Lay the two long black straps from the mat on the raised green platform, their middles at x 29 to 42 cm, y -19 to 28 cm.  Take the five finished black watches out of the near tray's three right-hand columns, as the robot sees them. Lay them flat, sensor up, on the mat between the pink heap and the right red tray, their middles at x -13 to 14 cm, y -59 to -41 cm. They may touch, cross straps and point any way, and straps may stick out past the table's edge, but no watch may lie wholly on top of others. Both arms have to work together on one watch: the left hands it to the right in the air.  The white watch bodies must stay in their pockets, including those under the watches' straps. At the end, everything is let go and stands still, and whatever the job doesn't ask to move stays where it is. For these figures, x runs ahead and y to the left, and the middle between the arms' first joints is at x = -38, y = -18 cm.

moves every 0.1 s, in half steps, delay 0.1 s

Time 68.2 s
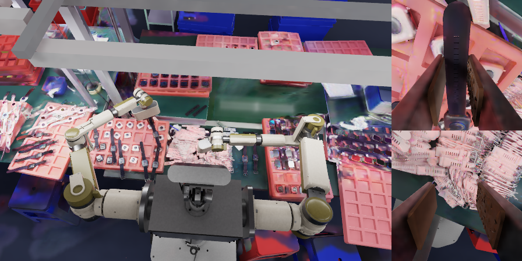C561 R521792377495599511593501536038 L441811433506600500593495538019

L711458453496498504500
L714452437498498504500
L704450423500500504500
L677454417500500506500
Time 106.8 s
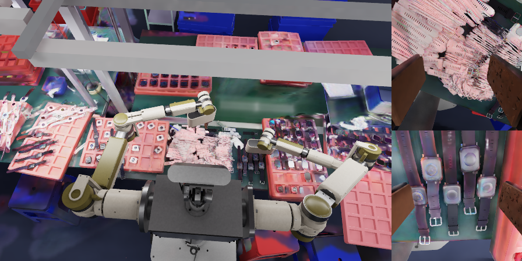C561 R591810383503600502600497491084 L508784407498600499592502538059

R495334615508498503500
R491356583508498503500
R493406551506498504500
R497464520
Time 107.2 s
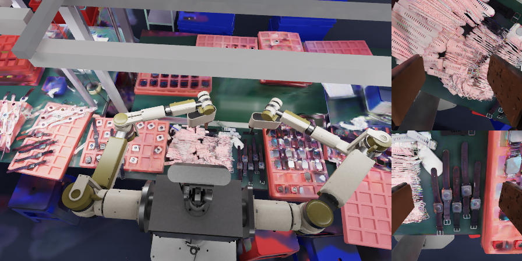C561 R591778405500600507600500493084 L508784407498600499592502538059

R500492504
hold
hold
hold
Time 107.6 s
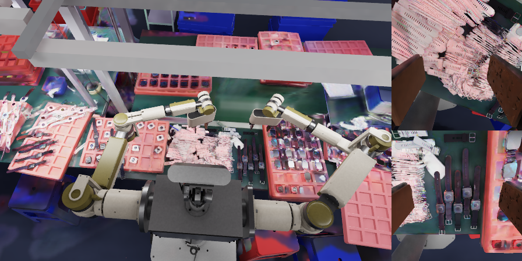C561 R591777405500600507600500493084 L508784407498600499592502538059

hold
hold
hold
hold
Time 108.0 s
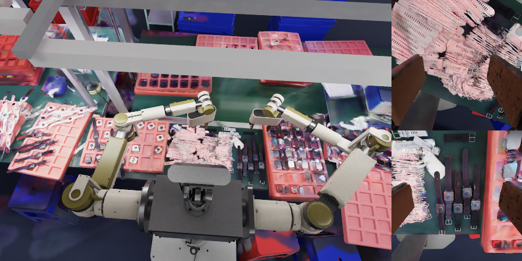C561 R591777405500600507600500493084 L508784407498600499592502538059

hold
hold
hold
hold
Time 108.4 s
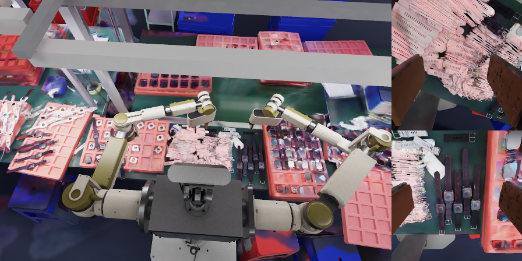C561 R591777405500600507600500493084 L508784407498600499592502538059

hold
hold
hold
hold
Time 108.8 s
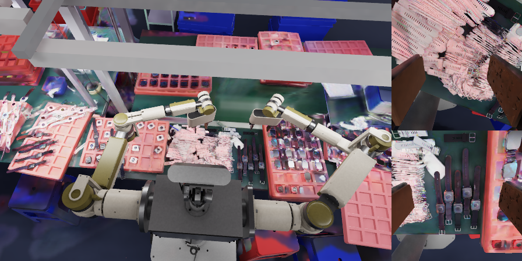C561 R591777405500600507600500493084 L508784407498600499592502538059

done
